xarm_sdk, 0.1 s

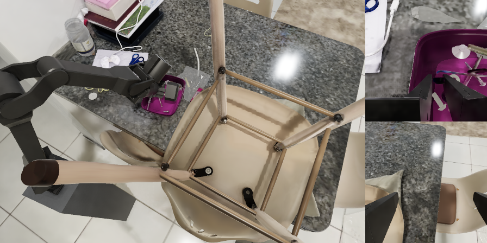R 348 -391 277, 76 2 -65, 2 -100 0, 86. L 421 252 20, 60 12 -79, 15 -99 -3, 10. Camera 21 -10 648, 43 17 -89, 36 -93 0
right.set_servo_cartesian([347.6, -390.9, 277.1, 179.7, -49.3, 1.6])
right.set_gripper_position(850)
left.set_servo_cartesian([420.8, 251.8, 19.6, -177.9, -37.6, 7.5])
left.set_gripper_position(99)

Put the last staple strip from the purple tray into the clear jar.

right.set_servo_cartesian([347.6, -390.9, 277.1, 179.8, -49.4, 1.5])
left.set_servo_cartesian([416.3, 249.3, 41.2, -179.9, -34.3, 9.1])
left.set_gripper_position(0)
